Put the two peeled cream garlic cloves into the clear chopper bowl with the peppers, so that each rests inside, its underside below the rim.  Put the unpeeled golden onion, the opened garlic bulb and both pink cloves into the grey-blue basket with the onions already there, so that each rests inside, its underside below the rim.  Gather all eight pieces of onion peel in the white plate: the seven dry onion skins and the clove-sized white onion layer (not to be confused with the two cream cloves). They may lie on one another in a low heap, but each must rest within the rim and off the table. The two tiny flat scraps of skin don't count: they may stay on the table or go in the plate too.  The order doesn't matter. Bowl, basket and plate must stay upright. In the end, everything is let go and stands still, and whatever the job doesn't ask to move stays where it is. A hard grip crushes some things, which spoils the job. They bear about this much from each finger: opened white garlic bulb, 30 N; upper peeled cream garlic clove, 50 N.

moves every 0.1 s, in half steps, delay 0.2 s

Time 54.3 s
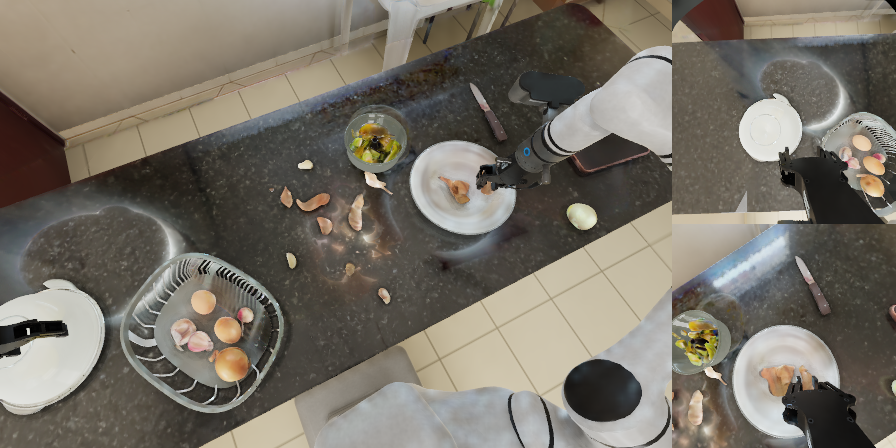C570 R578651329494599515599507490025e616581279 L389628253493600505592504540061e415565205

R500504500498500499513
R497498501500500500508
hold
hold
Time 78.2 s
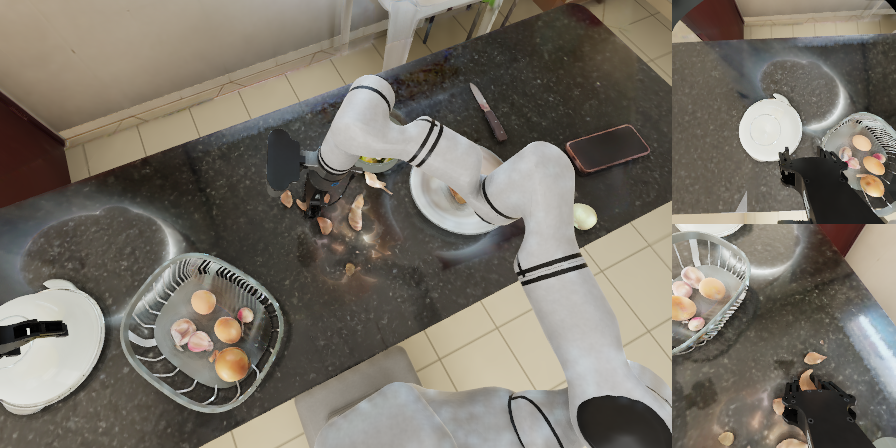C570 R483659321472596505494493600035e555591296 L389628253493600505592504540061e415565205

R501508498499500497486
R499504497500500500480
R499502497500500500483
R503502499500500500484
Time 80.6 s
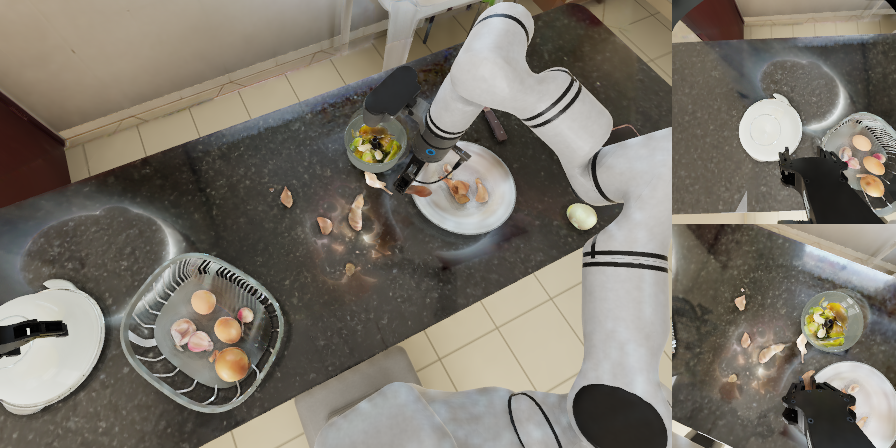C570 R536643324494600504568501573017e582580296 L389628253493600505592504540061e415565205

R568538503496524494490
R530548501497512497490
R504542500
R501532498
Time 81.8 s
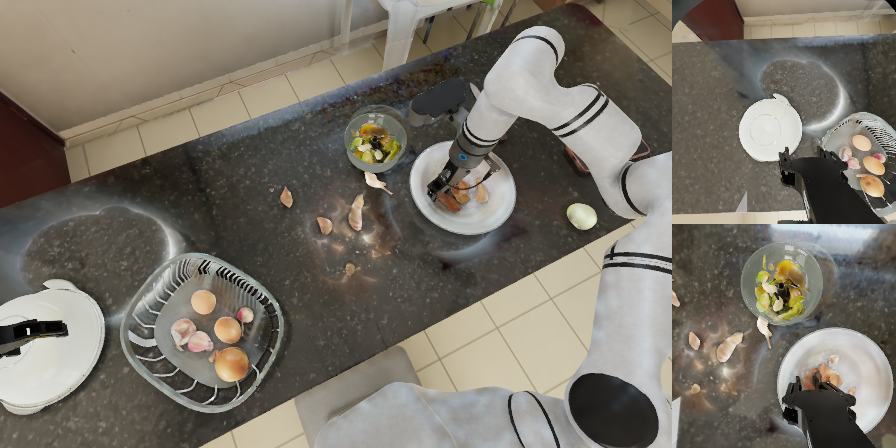C570 R553653325500600500583500555028e593584294 L389628253493600505592504540061e415565205

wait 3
R496482499
R494464500501502503500
R454462497504512506500
R418470495506520507500
R385482491509524510500
R375490489511532511500
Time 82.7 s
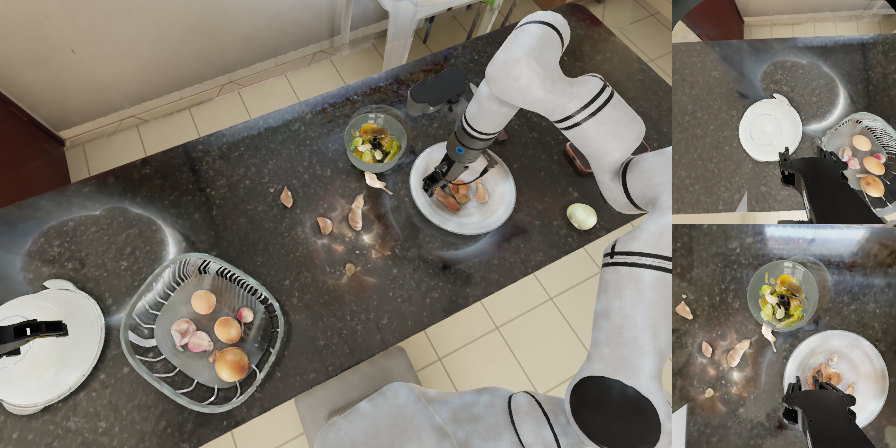C570 R547648325498600502587501549028e589582295 L389628253493600505592504540061e415565205

R373494488513532512508
R373496488512534513508
R373500488512536513508
R373502488513536512505
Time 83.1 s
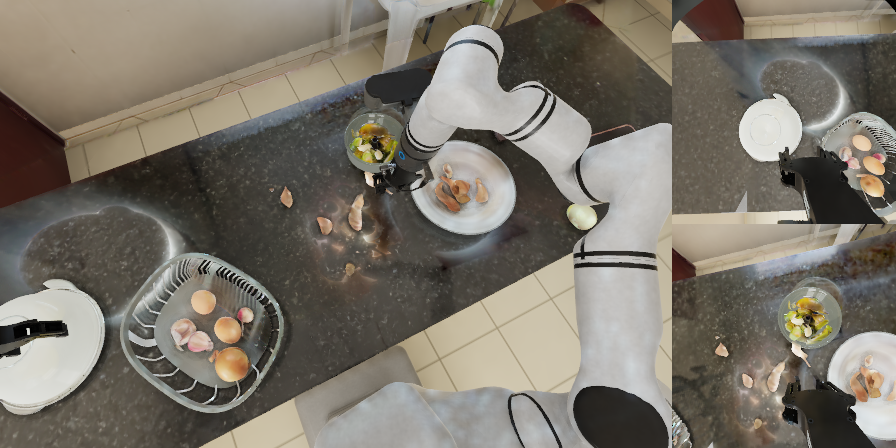C570 R523645324492599511597506523033e575581297 L389628253493600505592504540061e415565205

R372502486513534512500
R372504486512534513500
R376506487511530511500
R380508487510524508500
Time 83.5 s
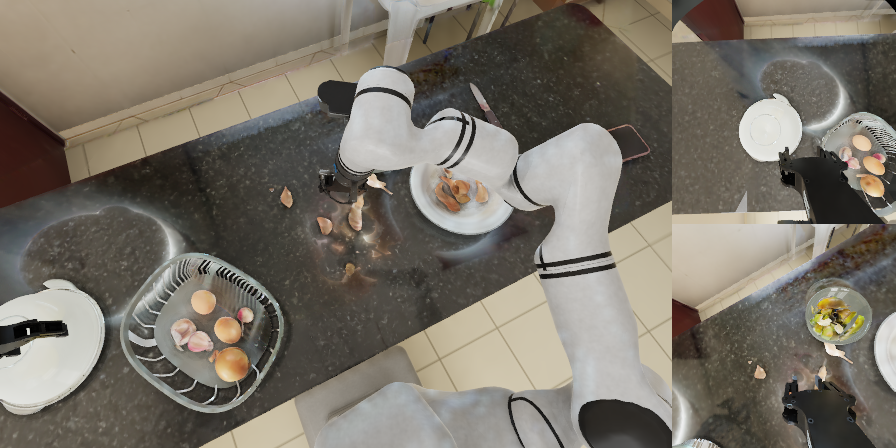C570 R497646322487596523599514494039e557581295 L389628253493600505592504540061e415565205

R413512487506516507500
R444514490503508503500
R478510500
R493504497
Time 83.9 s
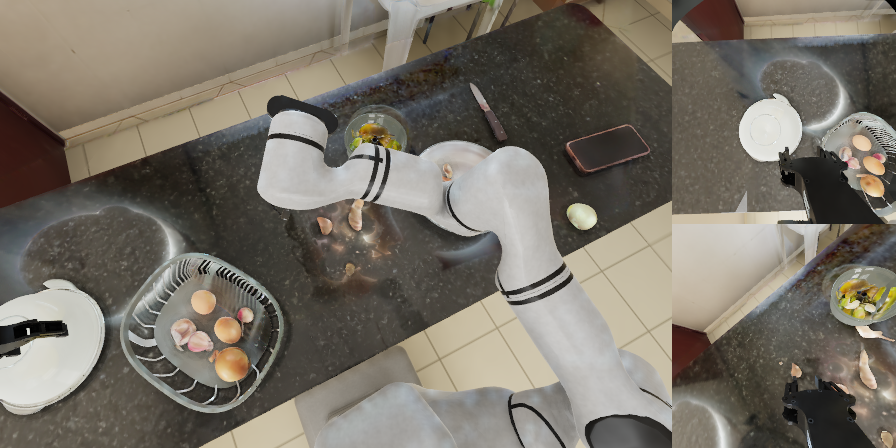C570 R477647321486594531596521479039e539582288 L389628253493600505592504540061e415565205

hold
hold
R498514506
R496528511
R496538511
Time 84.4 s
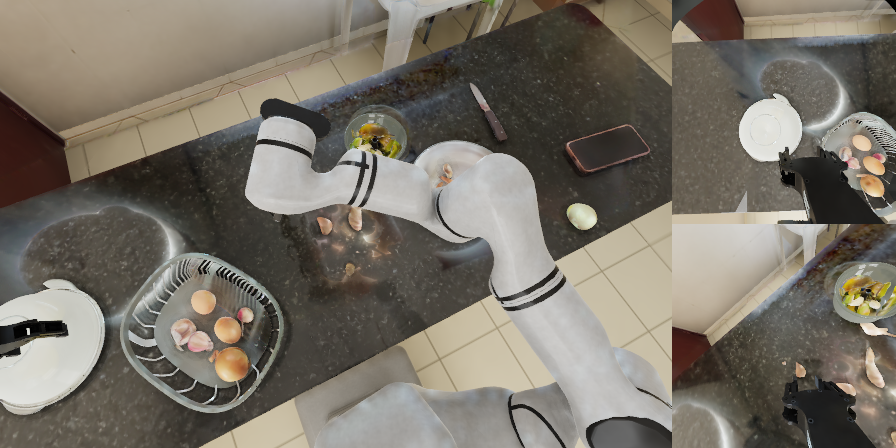C570 R475648321486594531595521479039e536582286 L389628253493600505592504540061e415565205

R496540509
R497532507
R500524506
R500516504500500500485
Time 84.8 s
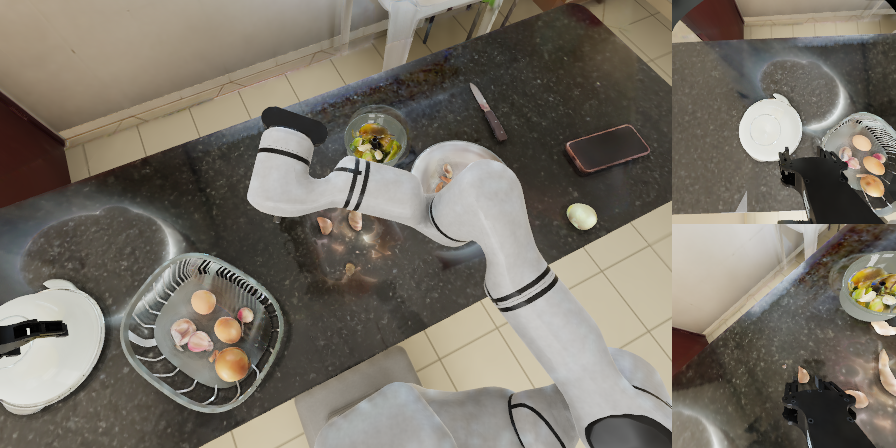C570 R474655323486594531595521479039e536586286 L389628253493600505592504540061e415565205

R501510503498500499485
R499508502500500500476
R497510501500500500484
R498508499500500500481
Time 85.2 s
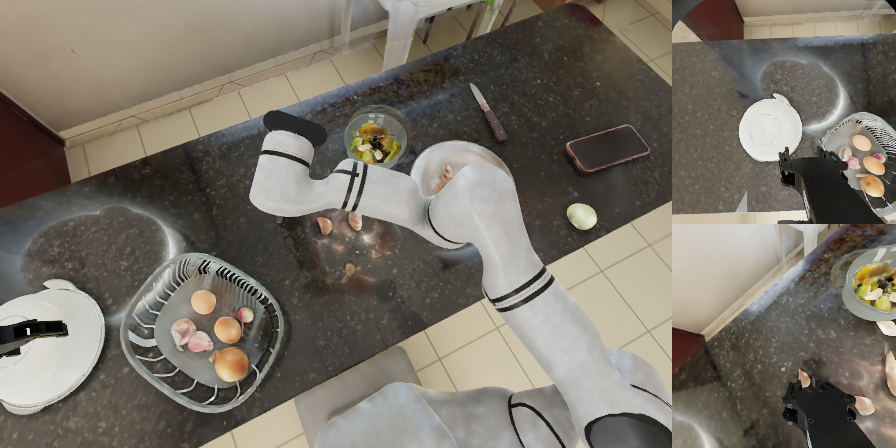C570 R474658324486594531595521478023e535587286 L389628253493600505592504540061e415565205

R502504501500500500488
R502500501500500500492
R500500500500500500492
R500500500500500500492
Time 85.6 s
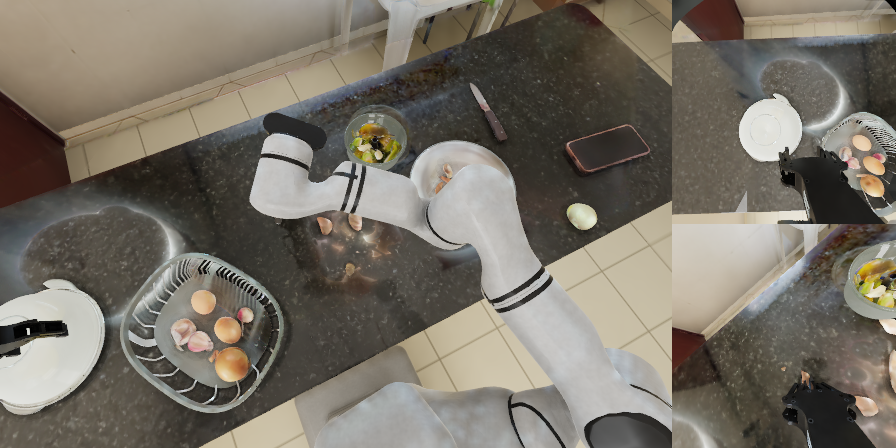C570 R473659324486594531595521478009e535588286 L389628253493600505592504540061e415565205

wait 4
R505478493
R509456488
R546442486498500499492
R584442488
R624454498496502499492
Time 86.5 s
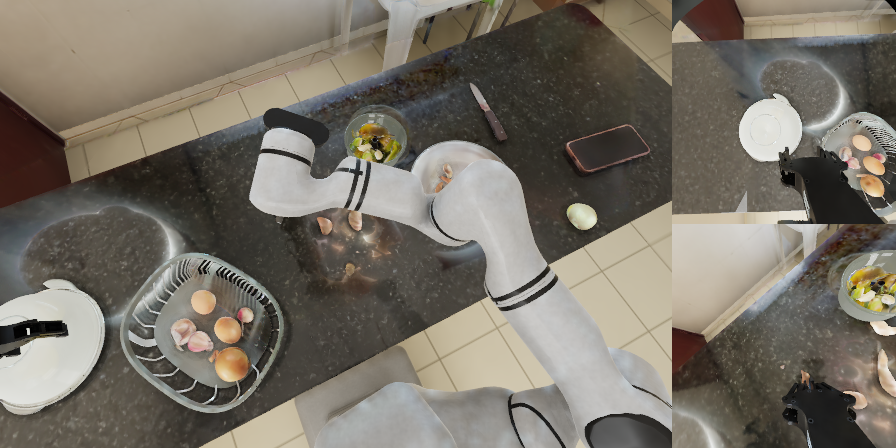C570 R476654322487594531595521479009e538586288 L389628253493600505592504540061e415565205

R640464500494500498492
R650474502493502495492
R648478501493502495492
R649484499493502495492
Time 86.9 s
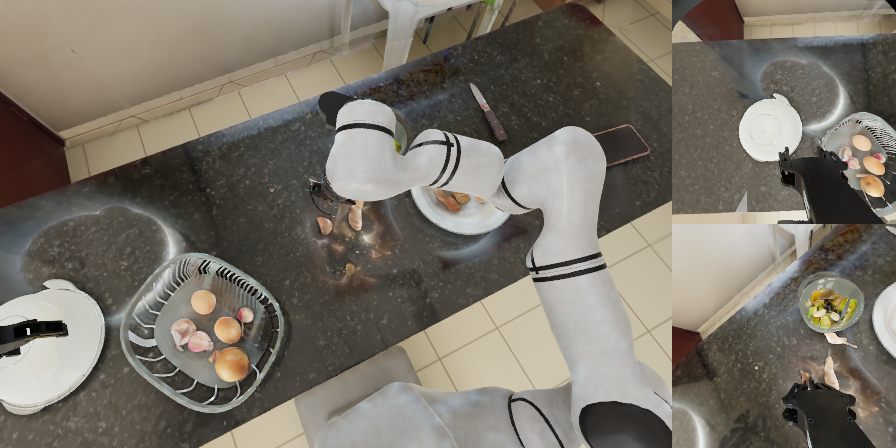C570 R496646319487595528596519479009e556582295 L389628253493600505592504540061e415565205

R651488500493504495492
R653492501493504497492
R653496501494504498492
R655504500495504496492
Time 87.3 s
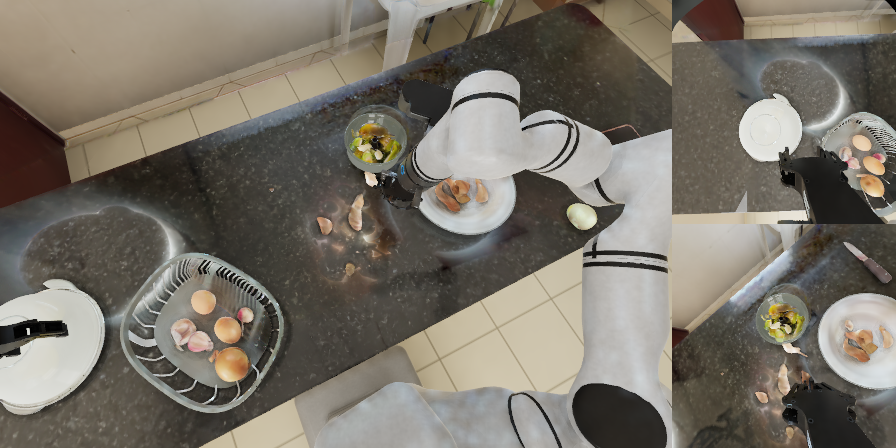C570 R529642318490597522596515478008e584581295 L389628253493600505592504540061e415565205

R654508497493504495492
R645520498493506495493
R637530497495506496493
R590546497495504496493
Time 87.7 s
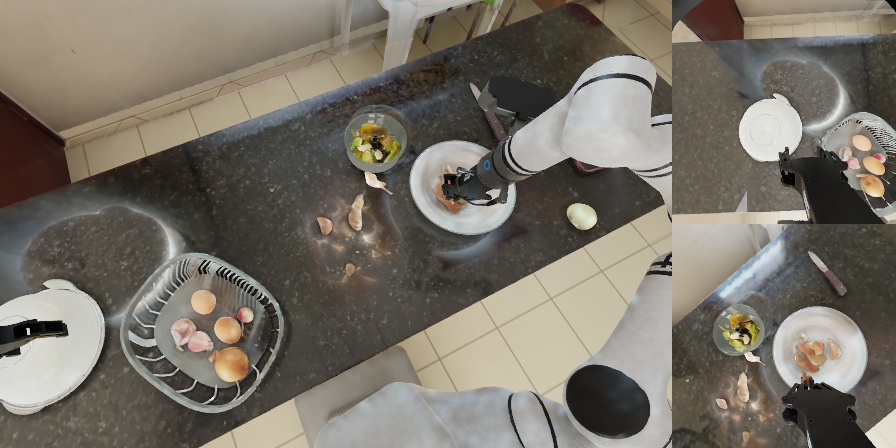C570 R558642318491598518597513478008e609581285 L389628253493600505592504540061e415565205

R545556501496504499493e524536484
R507544503
R499534502
R497518501500500500514
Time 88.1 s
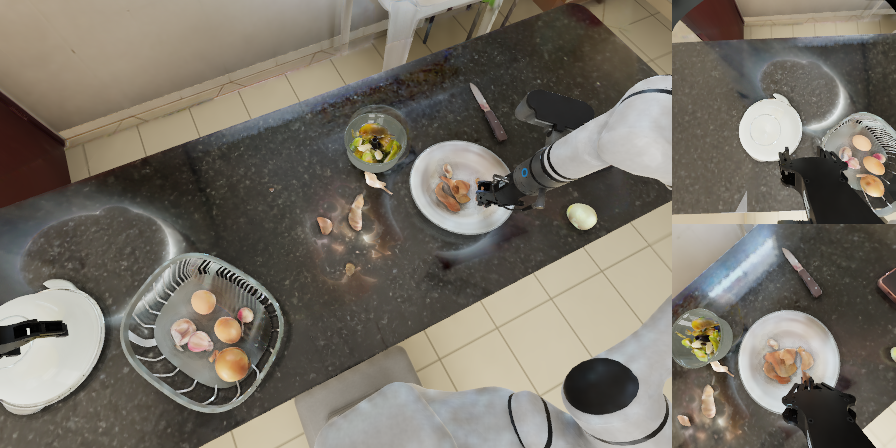C570 R574651318493598516597511476008e619584276 L389628253493600505592504540061e415565205

R498506499498500499514
R498500499500500500511
hold
hold
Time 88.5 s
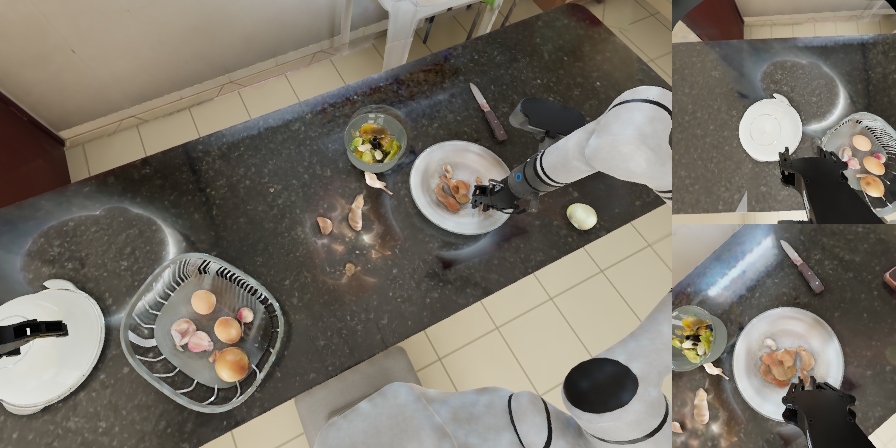C570 R574654319493599516597510476019e620587276 L389628253493600505592504540061e415565205

hold
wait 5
R498482499
R497466497
R460458497498498499500
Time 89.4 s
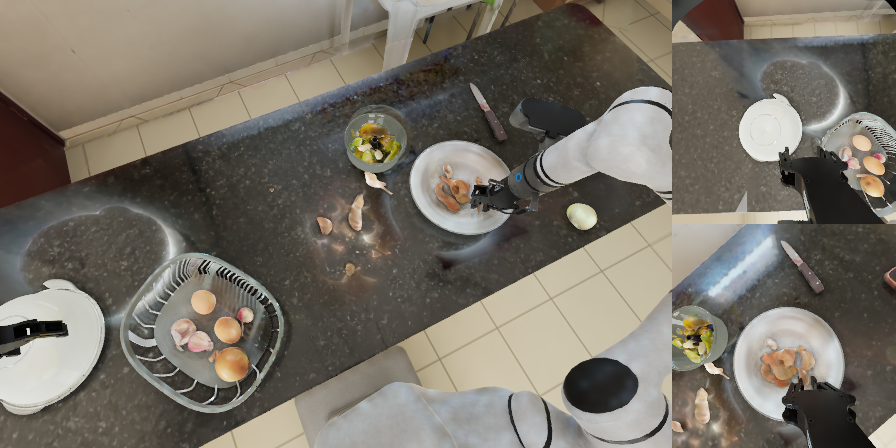C570 R573653318493599516597511476020e619586277 L389628253493600505592504540061e415565205

R422462497495496496500
R382468500494490498511
R363474499493488497511
R356480499491488496521
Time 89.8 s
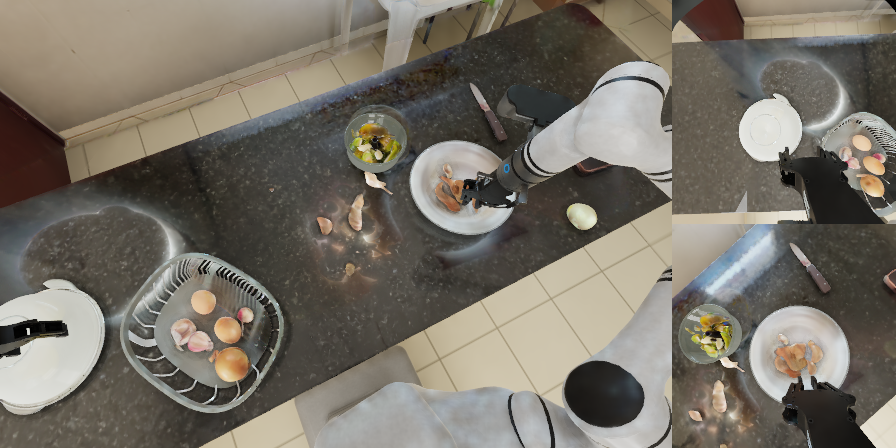C570 R563647317495599513597508476022e610583284 L389628253493600505592504540061e415565205

R354484498491486496515
R355494496491488496511
R357500492491488496500e350482509
R370510491493490497500e363486493
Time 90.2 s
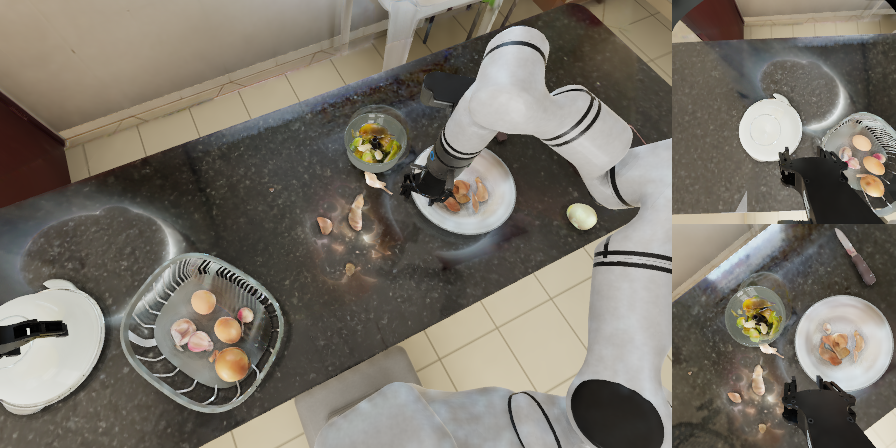C570 R536644318498600506598503482045e583581295 L389628253493600505592504540061e415565205

R380516493494492498500
R429528495496496499500
R466534493
R496522500
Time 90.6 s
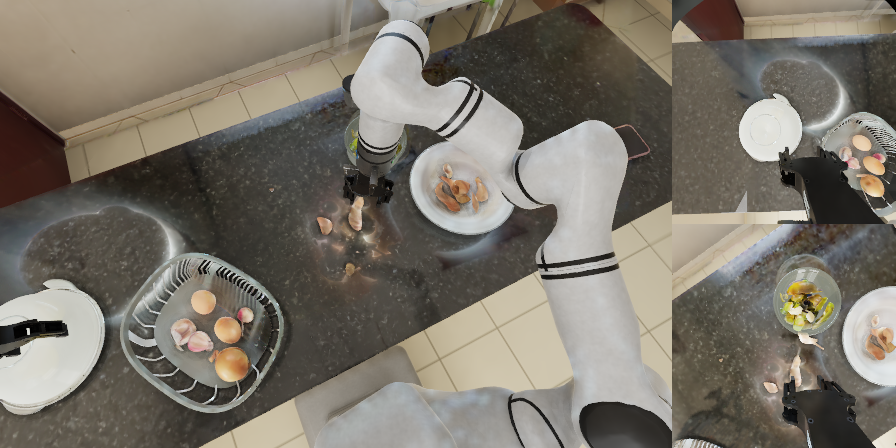C570 R512646317499600501599501488047e558579295 L389628253493600505592504540061e415565205

R500510500
hold
hold
hold
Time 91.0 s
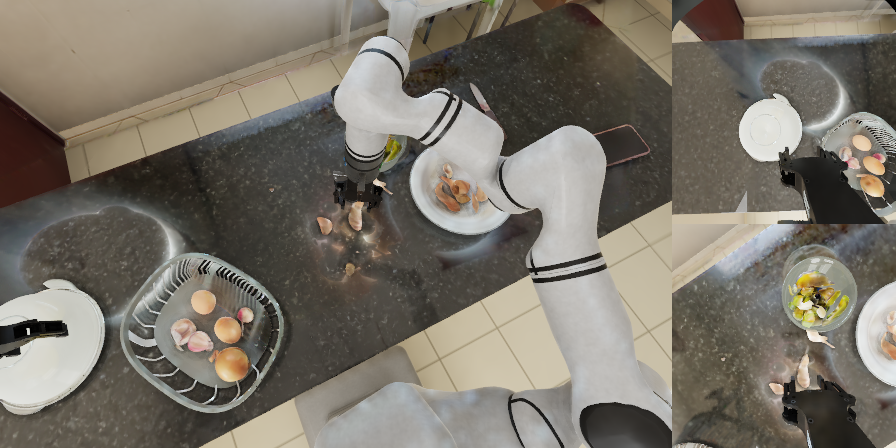C570 R509650317499600500599501488047e555582295 L389628253493600505592504540061e415565205

hold
R502516501
R502530501
R503540499
R503540499
R503532499
R500524500
